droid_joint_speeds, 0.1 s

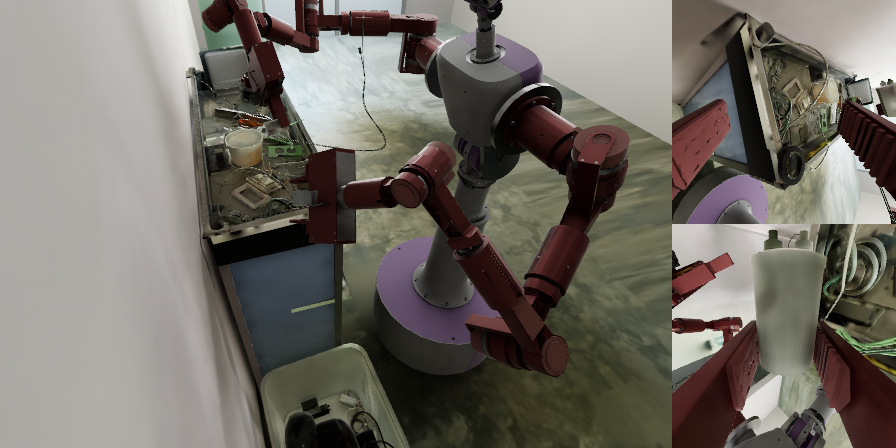R joints 19 77 32 -57 109 93 43, 604 -6 258, -14 67 -73, 7 -73 -68, 31. L joints 6 58 -56 -100 -81 77 -53, 625 218 205, 41 -73 -55, -20 -65 73, 73. Base. Camera 728 801 697, -22 -69 -69, -95 30 0

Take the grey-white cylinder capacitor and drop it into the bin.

[-0.01, 0.00, 0.00, 0.00, 0.00, 0.00, 0.00, 1.00, -0.52, -0.10, -0.50, -0.38, -0.49, -0.15, -0.12, 0.23, 0.000, 0.000, 0.00]
